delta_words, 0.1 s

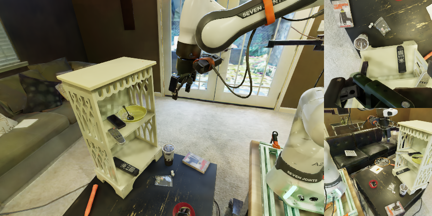R 68 302 598, -11 99 9, -66 -1 -75, 85. Camera 968, -2 52 86, 100 4 0

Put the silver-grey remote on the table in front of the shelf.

R left 35 down 20 near 8 tipaway 3 cw 2 tipleft 3
